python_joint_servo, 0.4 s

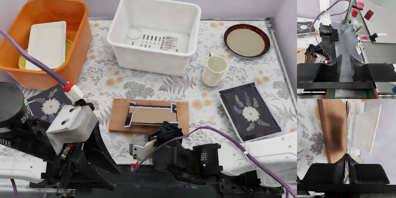R joints 88 77 31 4 47 -38, 152 -26 113, 76 47 -45, 52 -2 85, 3. L joints -84 41 69 -45 22 -14, -51 79 373, -27 -92 -27, -93 18 33, 26. Camera -118 8 775, 48 2 -88, 3 -100 -1
right.servo_j([1.530, 1.352, 0.541, 0.064, 0.829, -0.666])
right.gripper.move(0.003)
left.servo_j([-1.469, 0.717, 1.210, -0.779, 0.385, -0.245])
left.gripper.move(0.026)

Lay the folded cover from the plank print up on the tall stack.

right.servo_j([1.381, 1.355, 0.967, -0.351, 0.403, -0.229])
right.gripper.move(0.000)
